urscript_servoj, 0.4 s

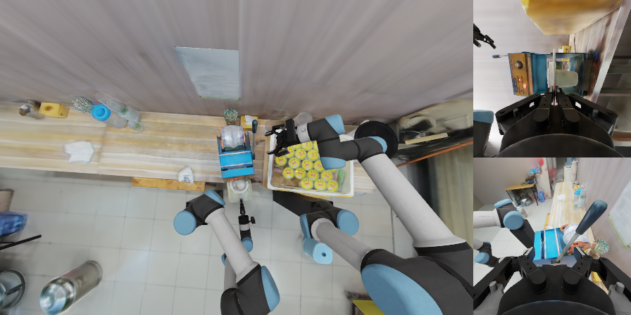R joints -170 -93 117 -117 -40 -77, 384 -7 582, -9 76 -64, 99 2 -11, 85. L joints -322 -26 121 -94 -59 -90, 55 112 165, 99 12 1, 1 0 -100, 6. Camera 215 137 1280, 15 1 -99, 0 -100 -1
servoj([-2.9739, -1.6260, 2.0402, -2.0491, -0.7008, -1.3443]) # right
rq_move(1) # right
servoj([-5.6215, -0.4497, 2.1132, -1.6472, -1.0288, -1.5765]) # left
rq_move(237) # left

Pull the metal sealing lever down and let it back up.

servoj([-2.9627, -1.6940, 2.1775, -2.2035, -0.7272, -1.2879]) # right
servoj([-5.6370, -0.4575, 2.0984, -1.6348, -1.0470, -1.5733]) # left
rq_move(247) # left
